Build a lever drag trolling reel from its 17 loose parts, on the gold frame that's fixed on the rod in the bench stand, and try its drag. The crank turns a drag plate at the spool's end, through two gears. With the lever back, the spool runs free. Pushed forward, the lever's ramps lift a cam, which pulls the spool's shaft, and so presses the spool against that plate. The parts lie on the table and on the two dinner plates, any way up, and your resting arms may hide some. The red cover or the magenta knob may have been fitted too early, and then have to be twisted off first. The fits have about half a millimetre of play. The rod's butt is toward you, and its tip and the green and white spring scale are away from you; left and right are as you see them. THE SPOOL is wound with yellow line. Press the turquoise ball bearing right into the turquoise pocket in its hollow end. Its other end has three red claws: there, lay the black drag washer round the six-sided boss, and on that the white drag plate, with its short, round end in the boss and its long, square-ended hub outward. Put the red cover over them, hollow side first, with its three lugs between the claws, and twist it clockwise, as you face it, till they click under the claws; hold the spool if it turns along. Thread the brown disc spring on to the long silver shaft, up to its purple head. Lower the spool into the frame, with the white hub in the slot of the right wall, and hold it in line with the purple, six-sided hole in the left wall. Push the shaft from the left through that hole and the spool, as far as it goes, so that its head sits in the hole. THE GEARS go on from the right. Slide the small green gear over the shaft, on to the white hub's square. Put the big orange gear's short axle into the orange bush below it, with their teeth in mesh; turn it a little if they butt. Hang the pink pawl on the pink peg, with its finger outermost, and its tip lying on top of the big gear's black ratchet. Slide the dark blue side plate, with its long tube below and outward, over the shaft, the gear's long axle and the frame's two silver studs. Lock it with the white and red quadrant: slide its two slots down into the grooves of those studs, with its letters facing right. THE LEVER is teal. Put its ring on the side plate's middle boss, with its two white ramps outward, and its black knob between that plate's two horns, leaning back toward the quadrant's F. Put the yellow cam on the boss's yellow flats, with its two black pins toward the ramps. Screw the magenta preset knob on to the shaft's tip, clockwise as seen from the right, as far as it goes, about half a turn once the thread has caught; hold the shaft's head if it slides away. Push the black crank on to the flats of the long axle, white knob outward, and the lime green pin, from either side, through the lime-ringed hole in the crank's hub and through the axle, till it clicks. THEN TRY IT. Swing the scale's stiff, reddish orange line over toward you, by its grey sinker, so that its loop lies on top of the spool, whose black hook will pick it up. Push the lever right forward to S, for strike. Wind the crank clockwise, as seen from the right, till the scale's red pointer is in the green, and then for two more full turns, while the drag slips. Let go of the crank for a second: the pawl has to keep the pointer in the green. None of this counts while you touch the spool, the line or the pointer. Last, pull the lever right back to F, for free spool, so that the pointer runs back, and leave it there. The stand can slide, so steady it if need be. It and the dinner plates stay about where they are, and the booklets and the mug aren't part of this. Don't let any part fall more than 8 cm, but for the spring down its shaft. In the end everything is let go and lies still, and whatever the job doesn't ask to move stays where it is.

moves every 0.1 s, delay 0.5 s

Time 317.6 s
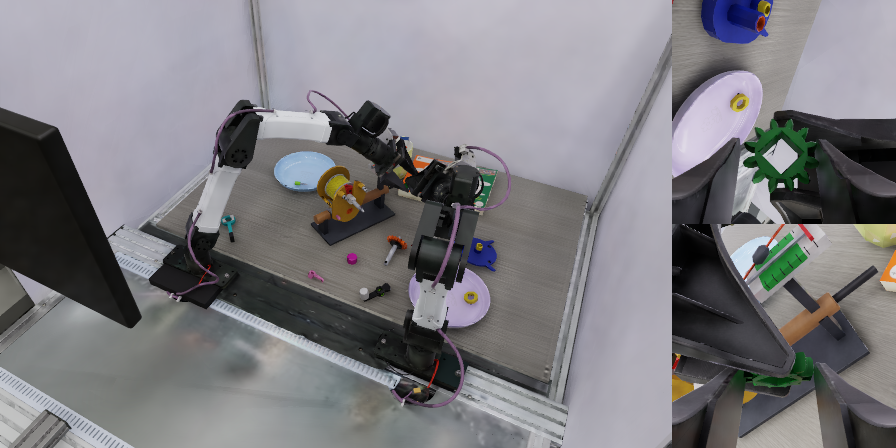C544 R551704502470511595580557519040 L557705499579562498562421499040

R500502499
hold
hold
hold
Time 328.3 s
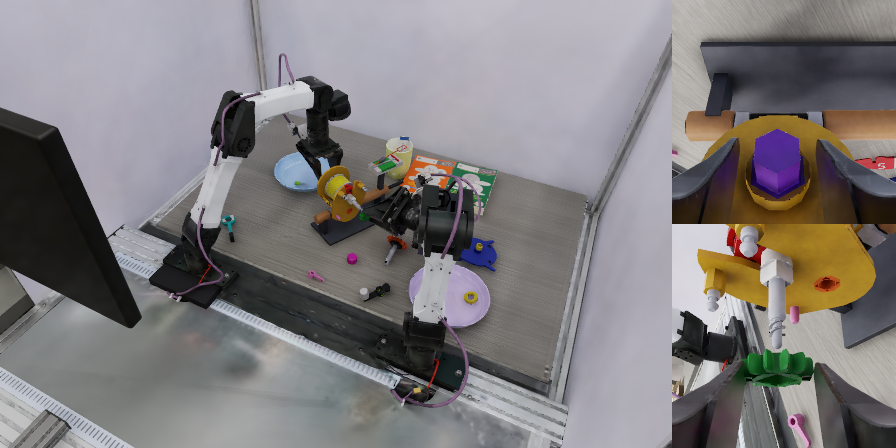C544 R519721490430512570543586528040 L498727529498600501586502551041

L500503500
L500503500
L500503500
L500502500
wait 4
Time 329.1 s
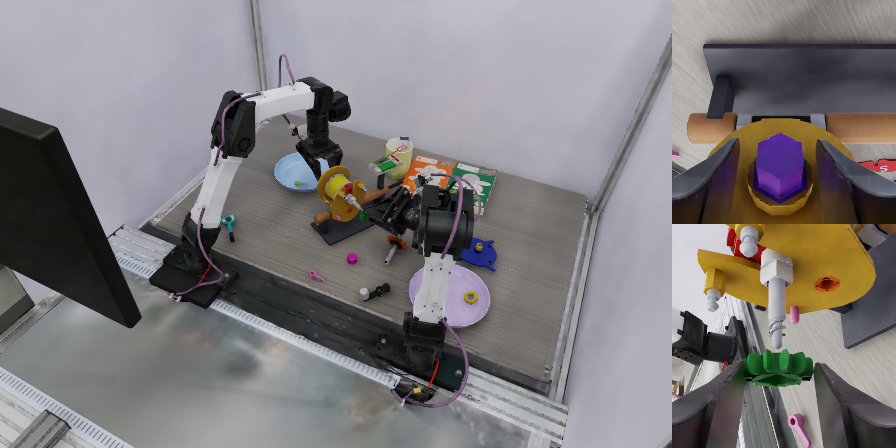C544 R519721490430512570543586528040 L498727528497600500586503551041

L500499500500500500460
L500499500500500500460
L500499500500500500474
L501499500500500500478
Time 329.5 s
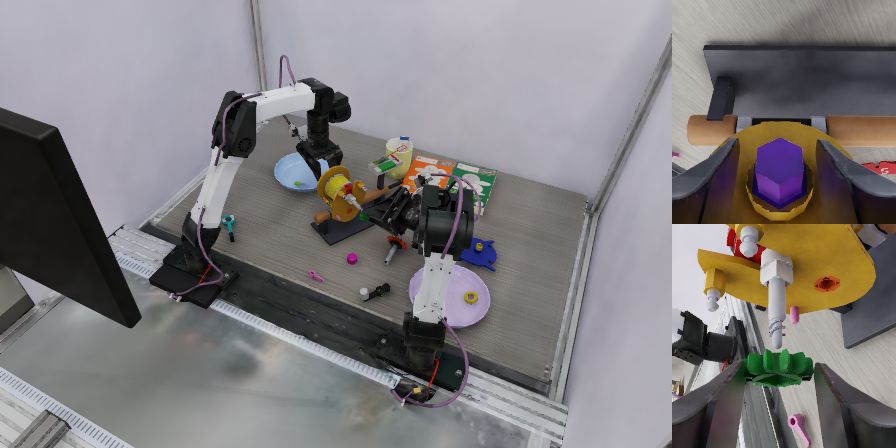C544 R519721490430512570543586528040 L498728528496600500586503551041

L501499500500500500478
L501499500500500500478
hold
hold
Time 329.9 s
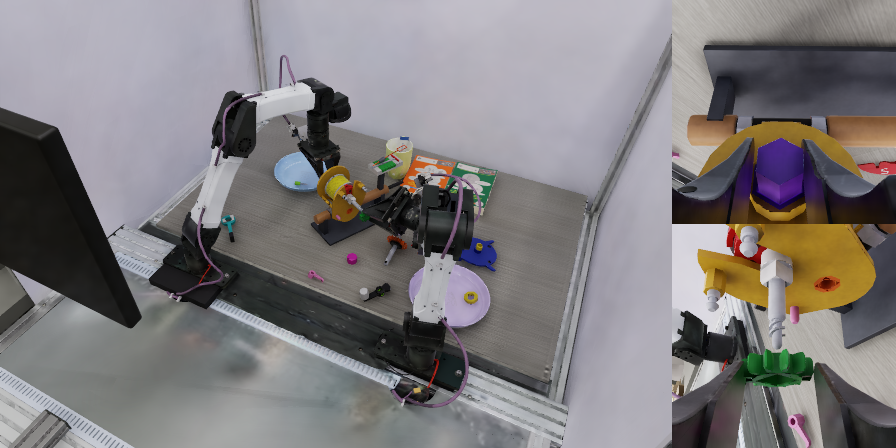C544 R519721490430512570543586528040 L498728528496600500586503551024

hold
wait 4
R499500502
R497500505500499499490
R495499507
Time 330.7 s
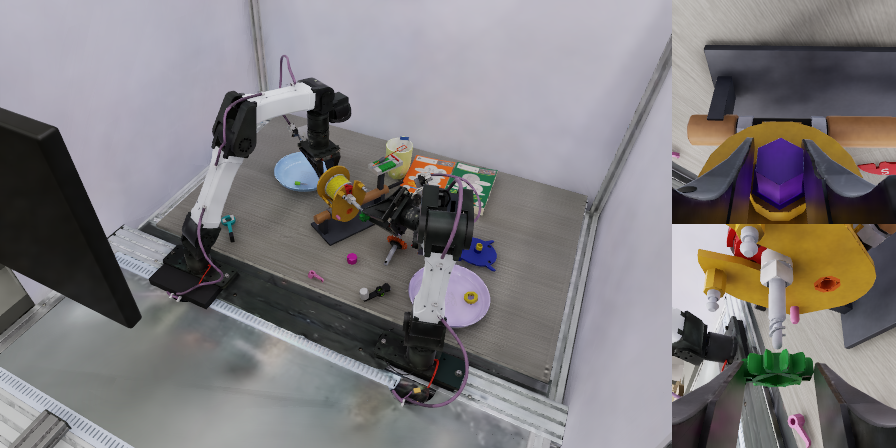C544 R519721490430512570543586528040 L498728528496600500586504551024

R494500509
R494504508
R494508509
R493507512
R493506515
R494505514
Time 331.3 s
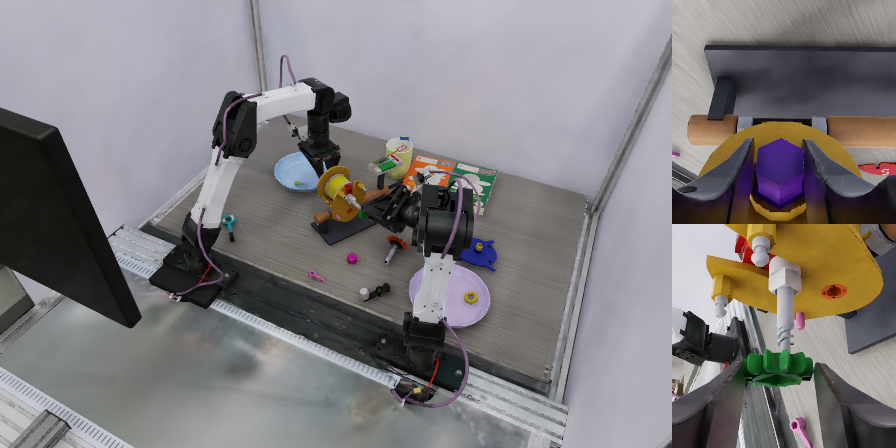C544 R518719491429511569543585531040 L498728528496600500586504551024

R493505515
R492505516 L502500499
R492505516 L503500497
R492505515 L505500494497500497490
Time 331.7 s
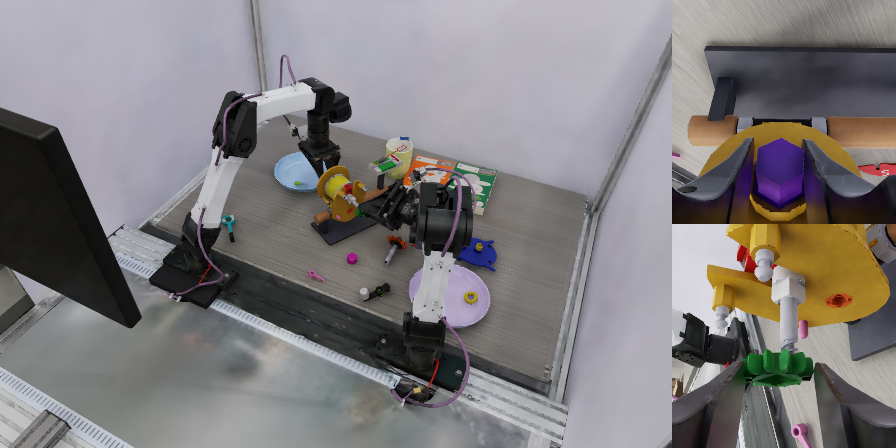C544 R516720493428512568543585530040 L498728529495600501586504551024

R492505515 L507500492497501497490
R492505515 L508500491496501496490
R492505515 L509499489496501496490
R492505515 L510499488495501496490
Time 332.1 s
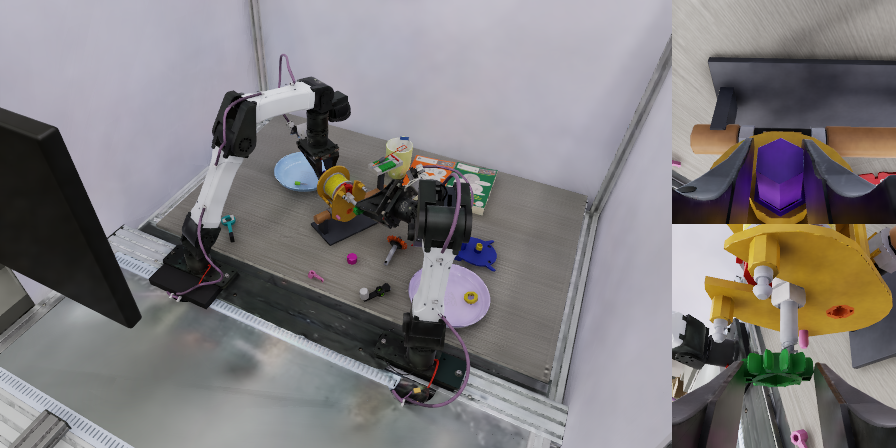C544 R515719495427512568543585531040 L496728531493600503585504552024

R493505513 L511499486495501496490
R494505512 L512499485494501495490
R495505511 L513499484494501495490
R495505510 L513499483493501495490
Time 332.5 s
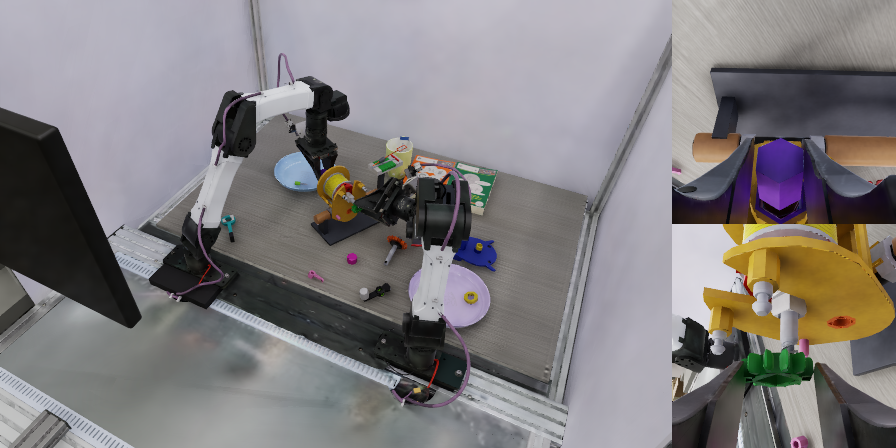C544 R514719497427512567543585531040 L495728532492600505585504552024

R495505510 L513499483493501494490
R495505510 L513499483493501494490
R495505510 L513499483493501494490
R496505510 L513499483493501494490
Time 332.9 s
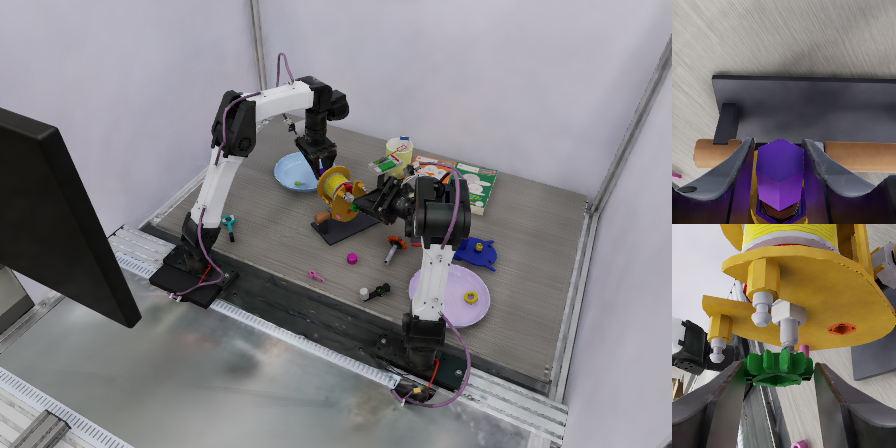C544 R513719497427512567543585531040 L494728533491599506585504552024

R498506507 L513499483493501494490
R499506504500503500490 L513499483493501494490
R501506501 L513499483493501494490
R503506499 L513499483493501494490
R505506496 L513499483493501494490
R506506494 L513499483493501494490
R507507492 L513499484493501495490
R508505492 L511499485493501495490
R507505492 L510499487494501495490
R507504492 L508499489494500496490
R506504493 L506499491495500496490
R506504494 L505499493496500497490
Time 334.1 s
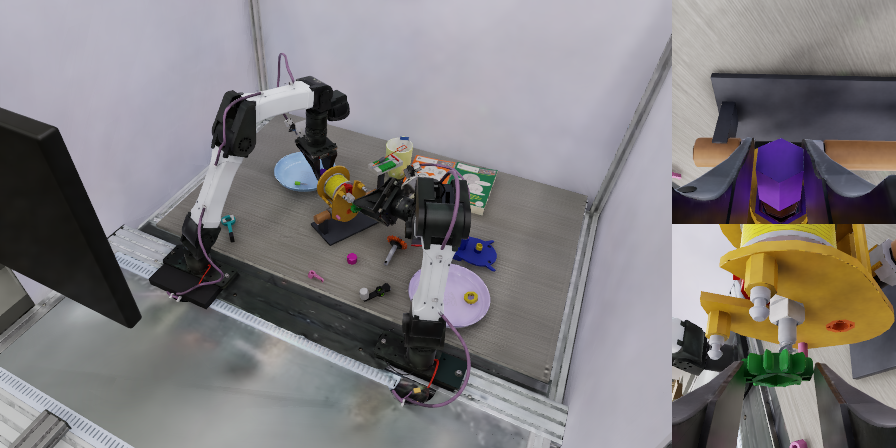C544 R514720496428512568543585530040 L495728532492599506586504552024

R505504495 L503499495497500498490
R504504496 L503499496498500498490
R504505496 L503499496
R503505497 L503500497
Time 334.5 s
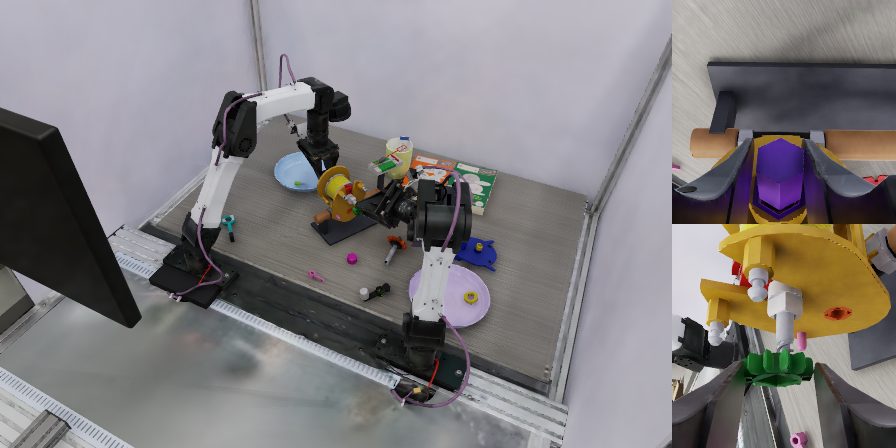C544 R515720494428512568543585530040 L497728530494600503586504551024

R503505497 L502500497
R502504498 L502500498
R502503499
R501503499 L497499504
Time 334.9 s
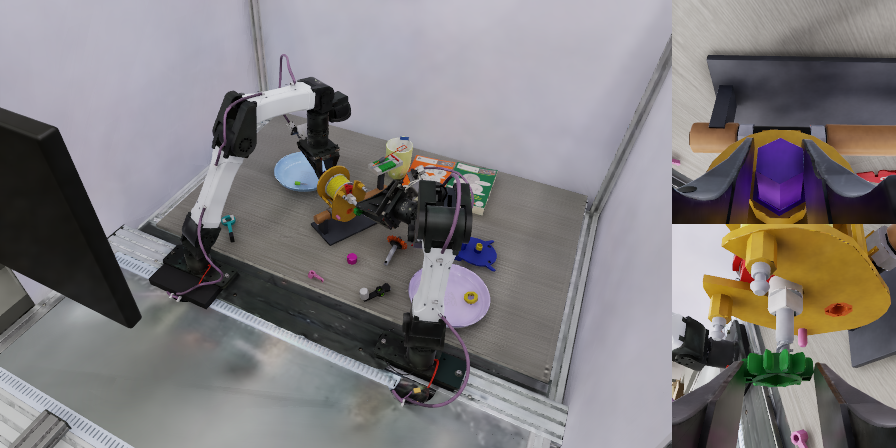C544 R516720494428512568543585530040 L497728530494600502586504551024

R501503499 L497499504
R500503499 L497499504
L497499503
L497499503
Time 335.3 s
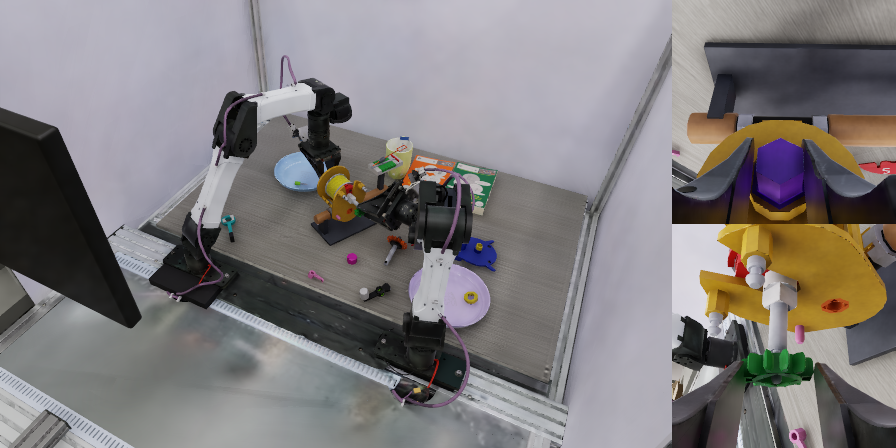C544 R516720493429512569543585530040 L498728528496600499586504551024

L497499503
L497499503
L497499503
L497499503
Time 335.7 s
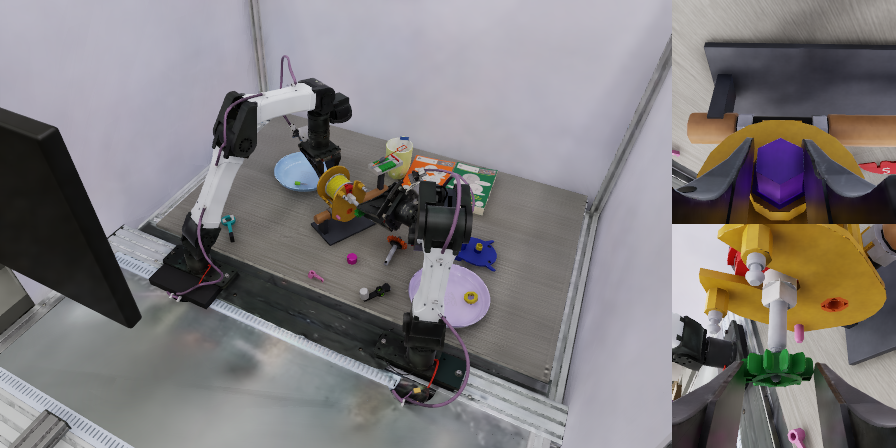C544 R516721493429511569543585531040 L498728528496600499586504551024

L497499503
L497499503
L497499503
L497499503
L498499503
L498499502
L498500502
L498499502
L498500502
L498500501
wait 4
R500501501498499500490
R500500502
R500500503
R499499505
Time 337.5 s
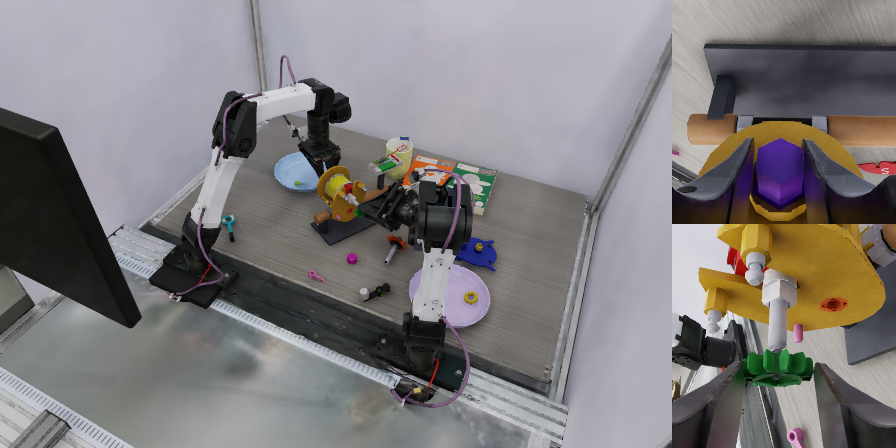C544 R516721493429512569543585531040 L498728528496600499586504551024

R499498506
R499497507
R499497507
R499497507
R498496507
R497496508
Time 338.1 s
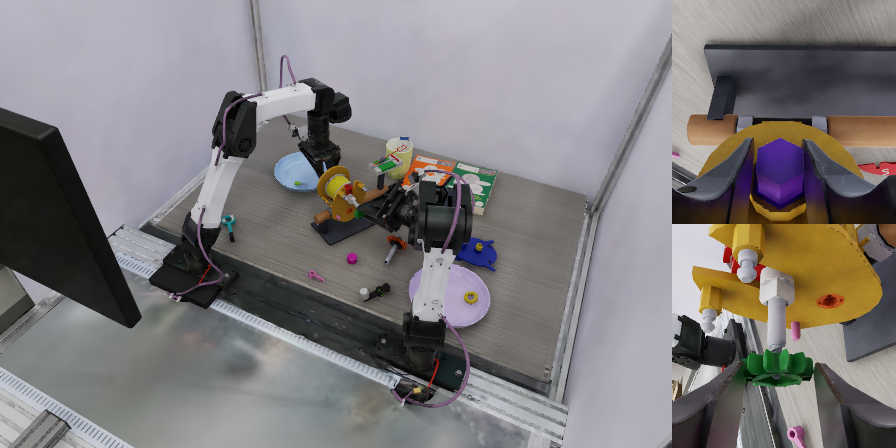C544 R516722493429513569543585529040 L498728528496600500586503551024

R497496508
R496496508
R495496507
R494495507
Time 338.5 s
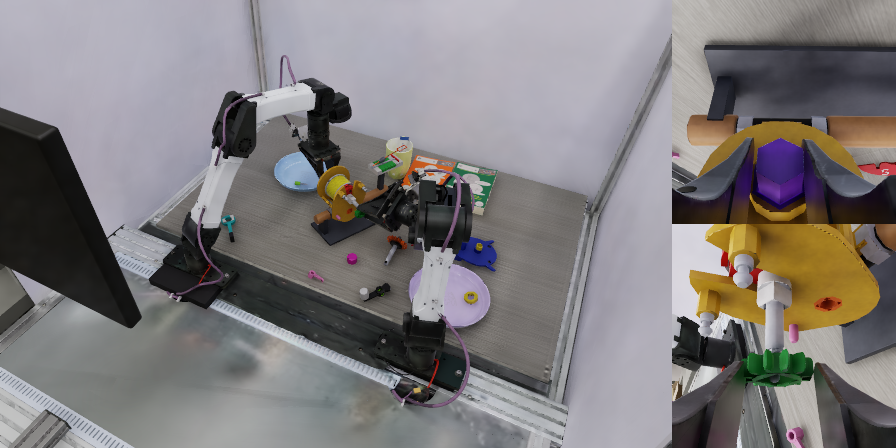C544 R516722494429513569543586529040 L498728528496600500586503551024

R494495507
R495495506
R496495506
R496495505
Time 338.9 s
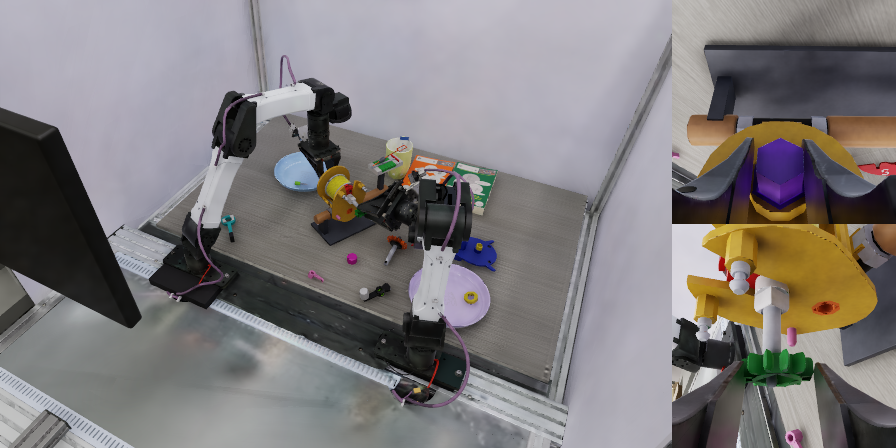C544 R516722495429513569543586528040 L498728528496600500586503551024

R496495505
R496496504
R498496503
R499496502
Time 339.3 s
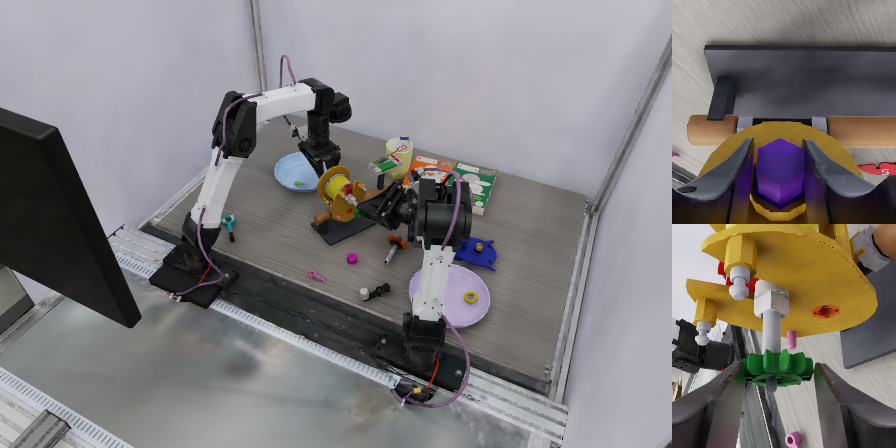C544 R516722495429513569543585528040 L498728528496600500586503551024

R500496501
R500497501
R500497501
R500497501
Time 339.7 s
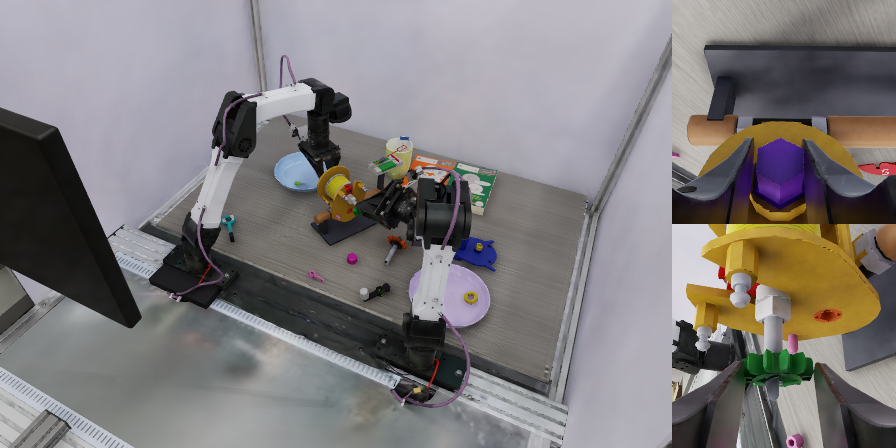C544 R515722496428514568543586528040 L498728528496600500586503551024

R500497501
R500497500
R500497500
R500498500
R500498500
R500497500
R500498500
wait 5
R499500501
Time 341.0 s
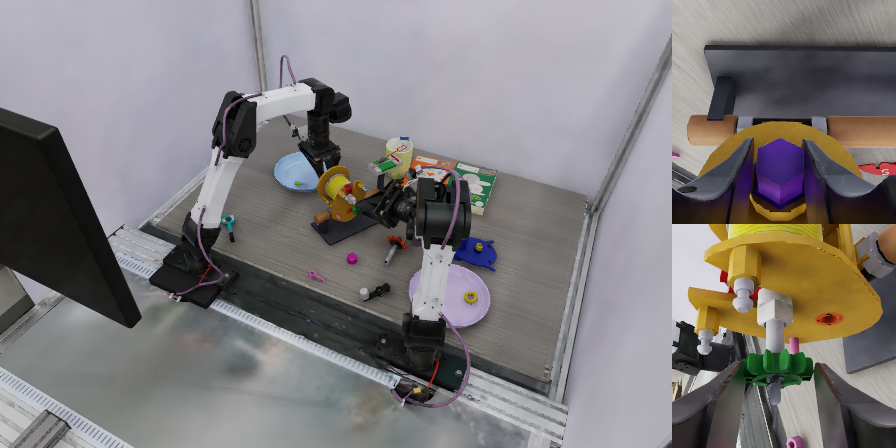C544 R515721496428513569543585529040 L498728528496600500586503551024

R497500502
R496500503
R496500505
R497500507
R497501507
R496502507
R496503506
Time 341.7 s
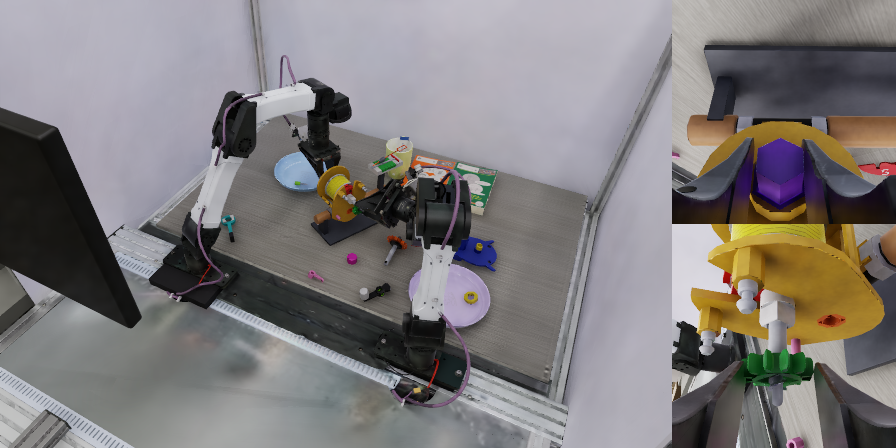C544 R514721496428513568543585530040 L498728528496600500586503551024

R497503506
R497503505
R497503505
R498503504
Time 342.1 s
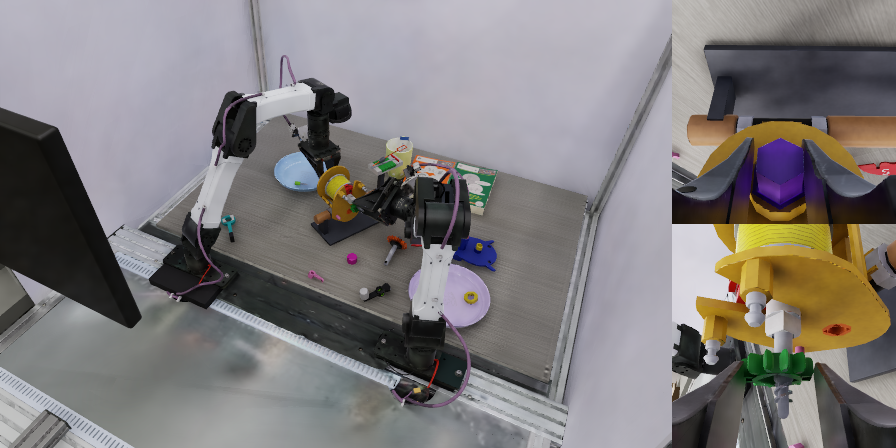C544 R513720498428512569544585531040 L498728528496600500586503551024

R498503503
R499503502
R499503502
R499503502
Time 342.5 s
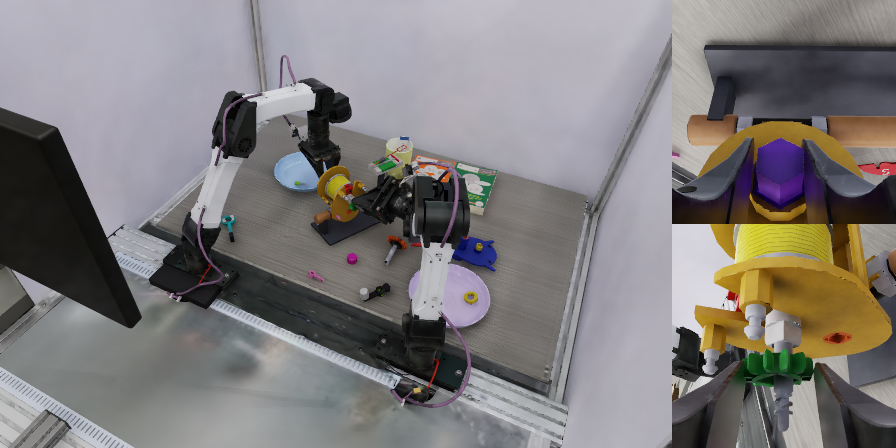C544 R513720499428512569544585531040 L498728528496600500586503551024

R500503501
hold
hold
hold
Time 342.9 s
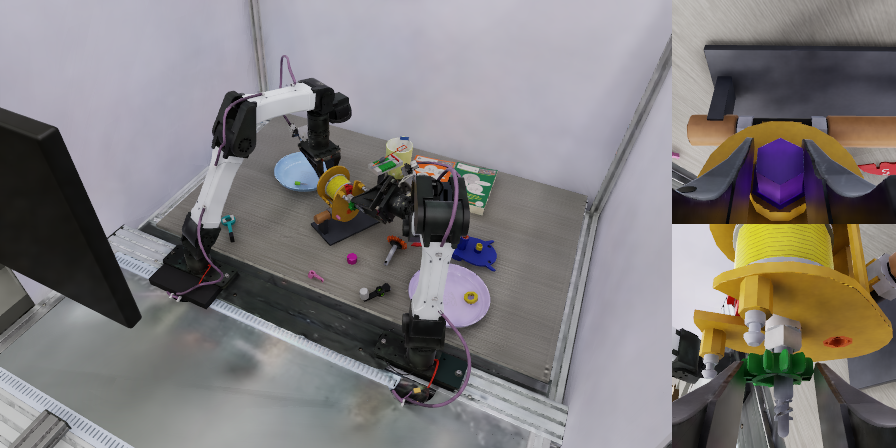C544 R512720500428512569544585530040 L498728528496600500586503551024

hold
hold
R502501501
R501501502
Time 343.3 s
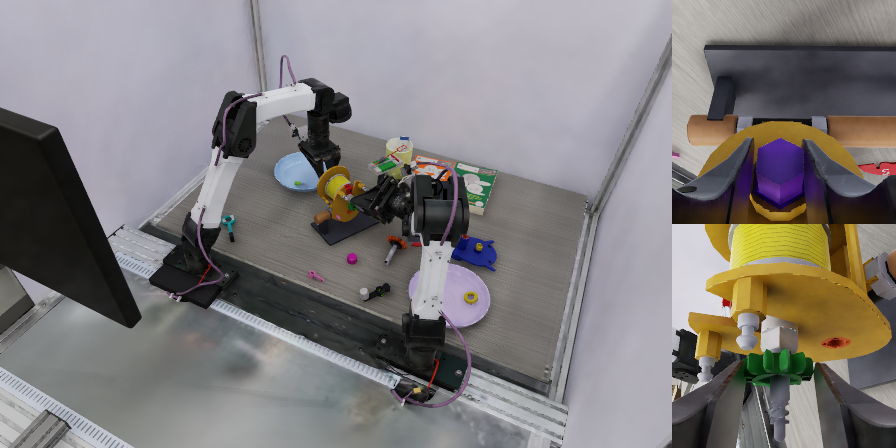C544 R512721500428513568543585529040 L498728528496600500586503551024

R501501502
R501500502
R500499502
R500499502
R500500502
R499500502
R499501502
R498500502
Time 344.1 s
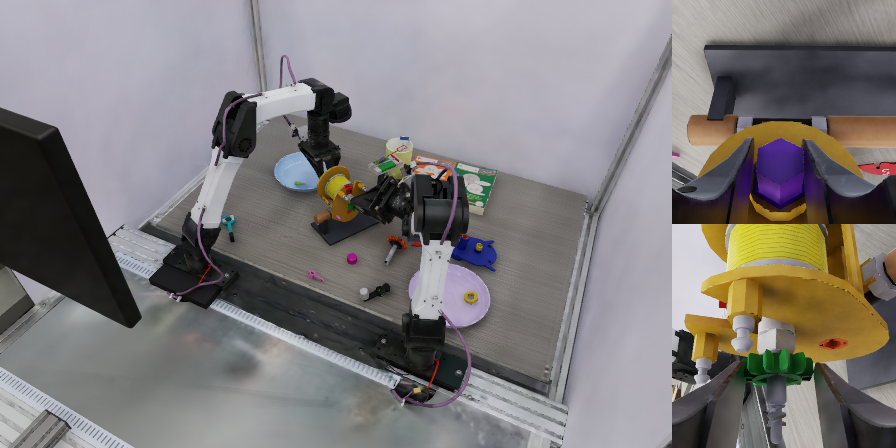C544 R512721500428513568543585529040 L498728528496600500586503551024

R498500501
R498499501
R498499501
R497499502
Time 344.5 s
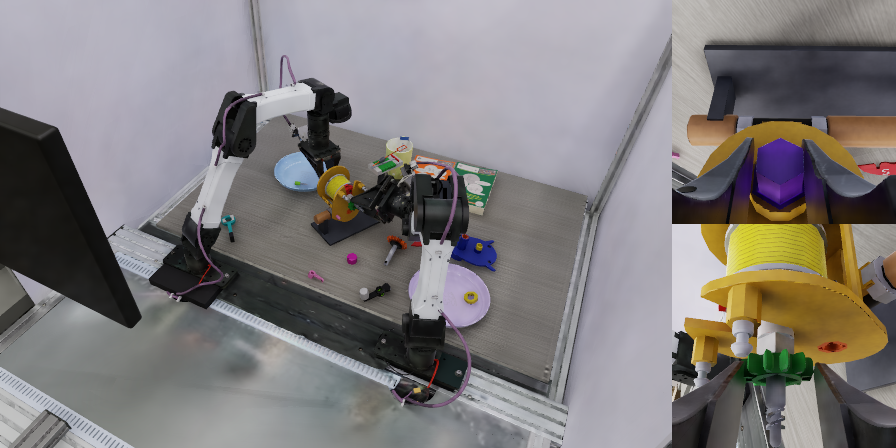C544 R512721501429513569543585529040 L498728528496600500586503551024

R497500502
R498501501
hold
hold
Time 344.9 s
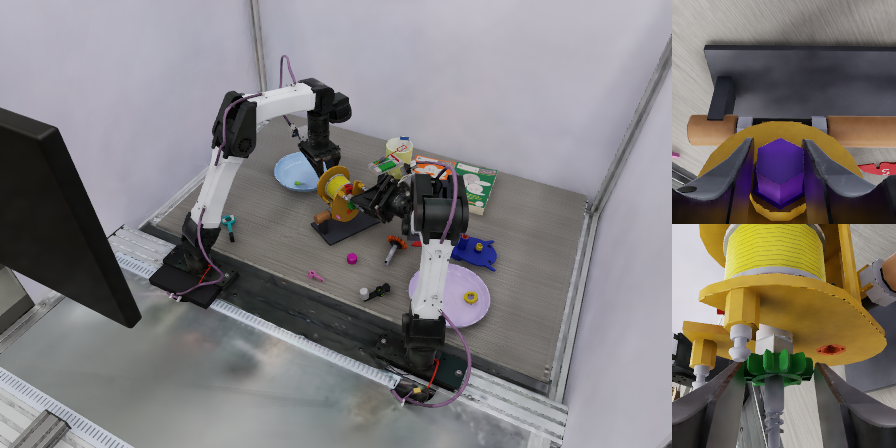C544 R512721502429513569544585529040 L498728528496600500586503551024

hold
R499500501
R499500502
R498500503
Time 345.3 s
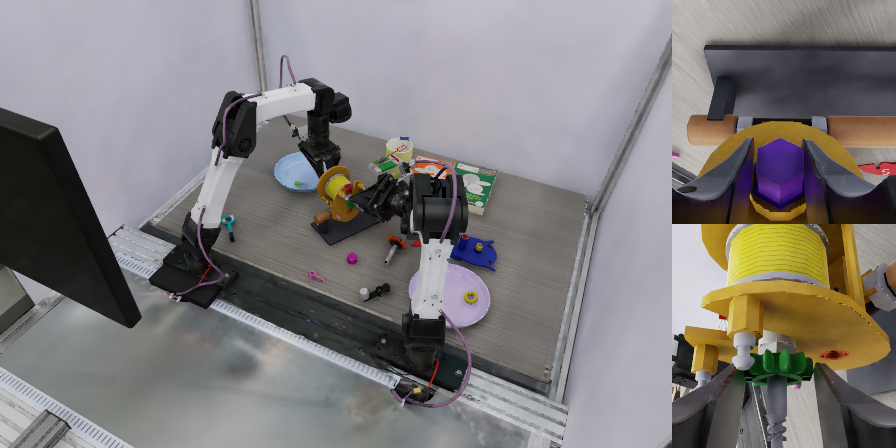C544 R511721502428513569543585529040 L498728528496600500586503551024

R498501503
R498501503
R498501503
R498500503
R498500503
R499500502
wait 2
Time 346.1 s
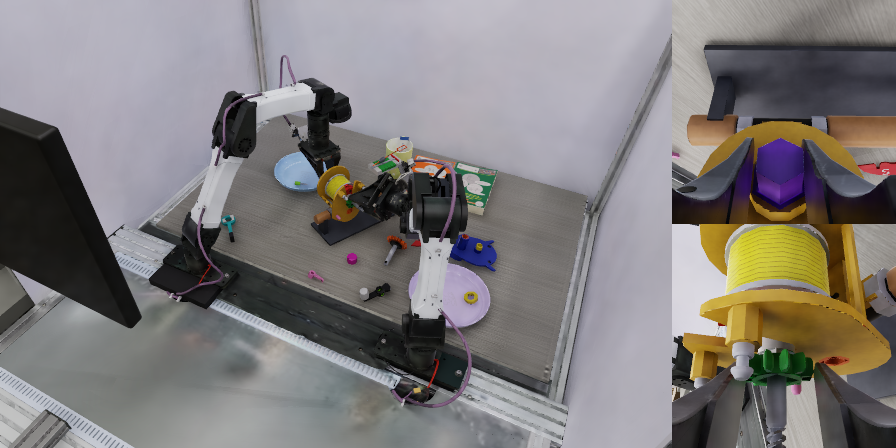C544 R511721503428513569543585530040 L498728528496600500586503551024

hold
R500501501499500500520
R500501500499500500520
R500501500499500500519
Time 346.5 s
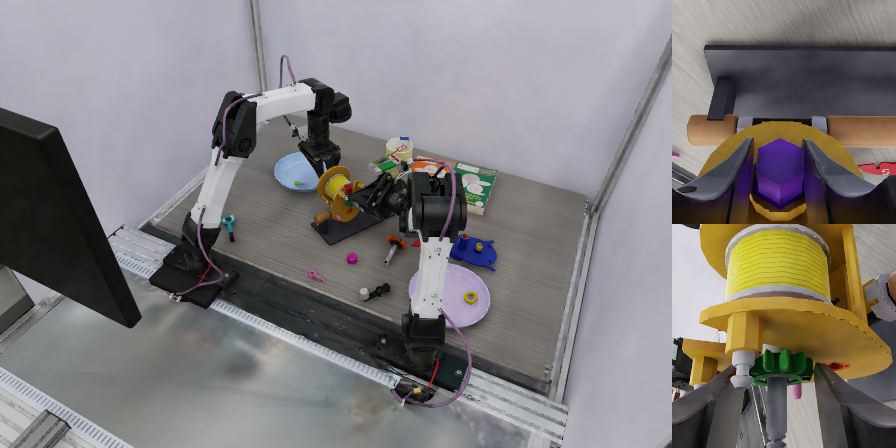C544 R510721504428513569543585530040 L498728528496600500586503551024

hold
R500502498
R500502498
hold
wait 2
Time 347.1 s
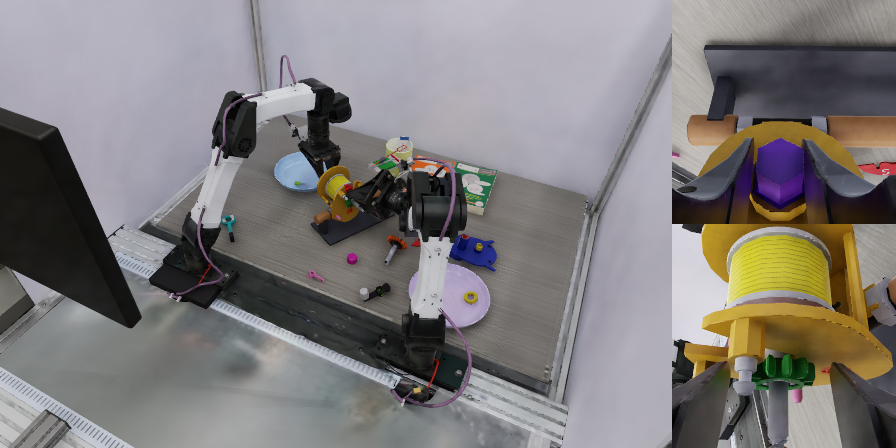C544 R510721504428513569543585530058 L498728528496600500586503551024

hold
hold
R508503490498500498500
R517507482495500496500
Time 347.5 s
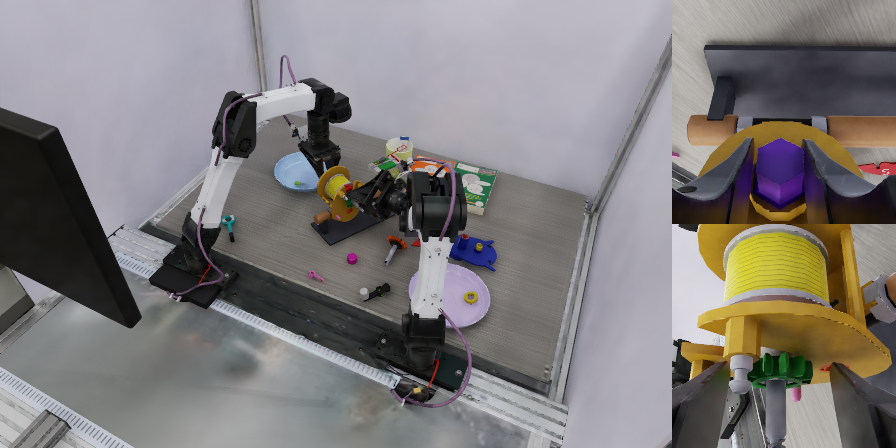C544 R510721504428513569543585529058 L498728528496600500586503551024

R529503475494504493500
R538497470496507490500
R533494474498506491500
R531494474499508488500
R532498474497510485500
R535502472496514482470
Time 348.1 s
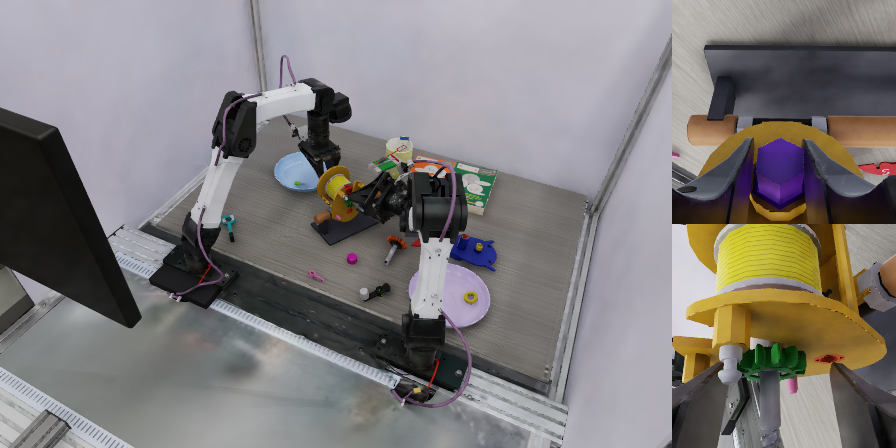C544 R513723502430518569545586524058 L498728528496600500586503551024

R537501473497517480470
R536507476496518479478
R535515477494519479500
R534520479493520479500
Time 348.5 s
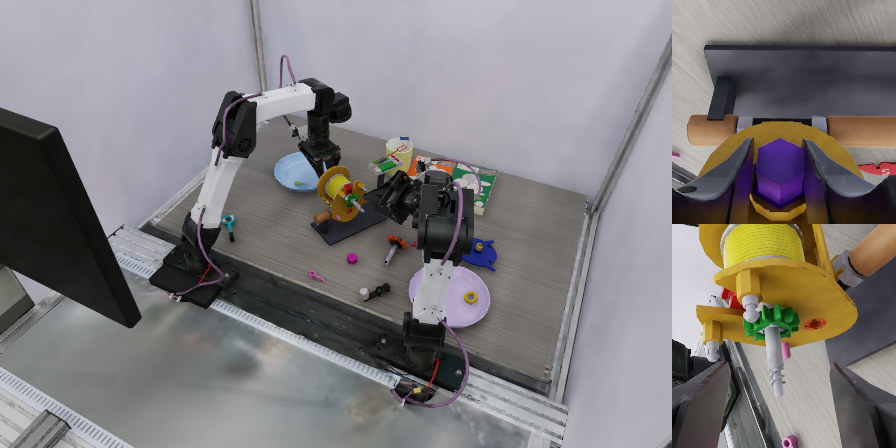C544 R523717496438524575555581520058 L498728528496600500586503551024

R533521480494521479500
R531522482495521479500
R529522485495522479500
R523524487496521479500
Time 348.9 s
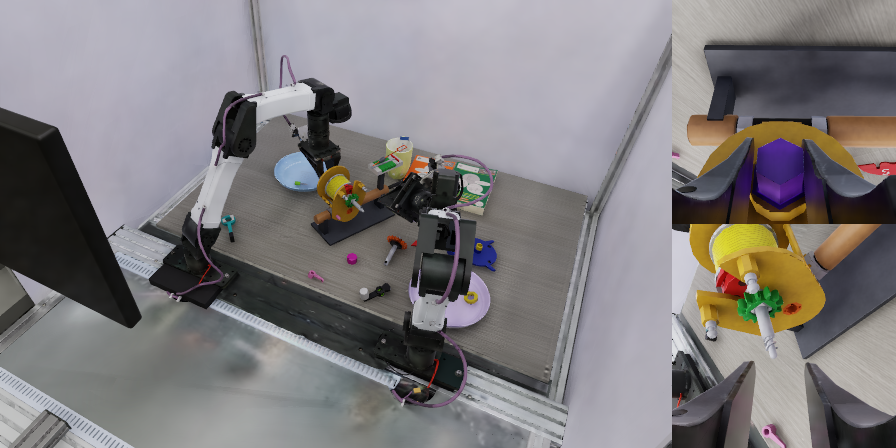C544 R533712490455531584571570512029 L498728528496600500586503551024

R522525489496522479500
R520527490497523479500
R520526492499524479500
R517527494500524480500
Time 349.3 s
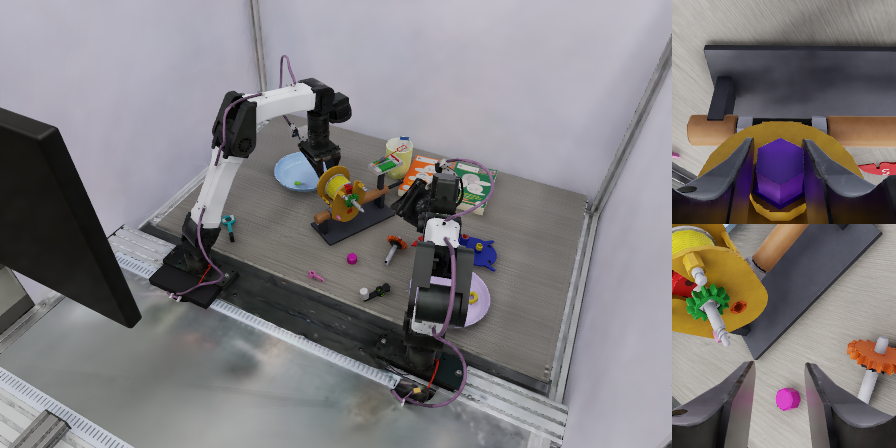C544 R541715485478539589582556495029 L498728528496600500586503551024

R515525497502525481500
R509526500502523483500
R505526501502520486500
R505523501502517488500
